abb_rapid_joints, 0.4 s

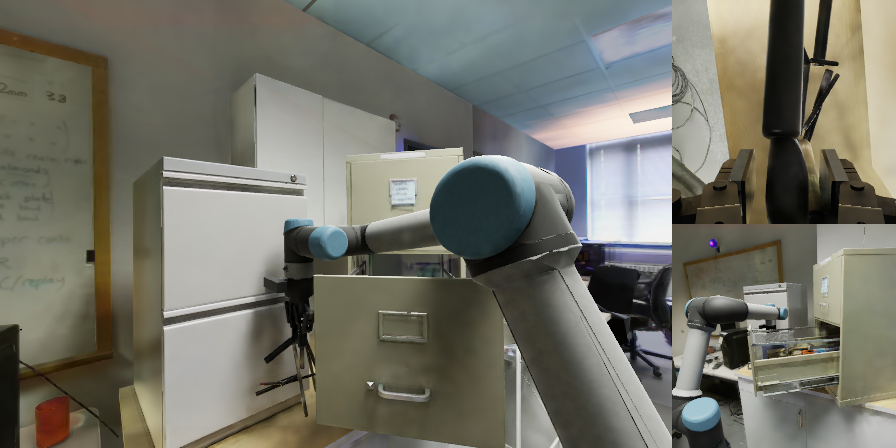R joints -178 -65 74 -99 -90 -86, 662 157 246, 1 1 -100, 100 -5 1, 30. Camera -12 517 529, 81 -58 1, -58 -81 -2
MoveAbsJ [-178.2,-65.2,73.9,-99.1,-89.5,-85.6], vmax, fine, tool0;
g_MoveTo 30.0;

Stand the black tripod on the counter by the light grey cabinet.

MoveAbsJ [-178.3,-63.6,77.2,-103.5,-89.7,-85.9], vmax, fine, tool0;
g_MoveTo 0.0;
